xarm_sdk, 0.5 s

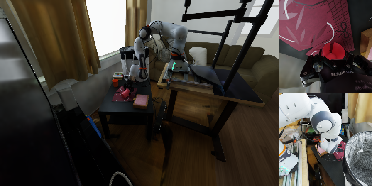R 470 230 36, 17 40 -90, -92 39 0, 89. Camera -36 1172 744, 29 -78 -55, -94 -35 0
arm.set_servo_cartesian([469.9, 229.6, 36.3, 179.9, 25.6, -113.3])
arm.set_gripper_position(850)

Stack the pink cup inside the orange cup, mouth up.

arm.set_servo_cartesian([467.8, 229.9, 37.3, 179.7, 25.6, -113.4])
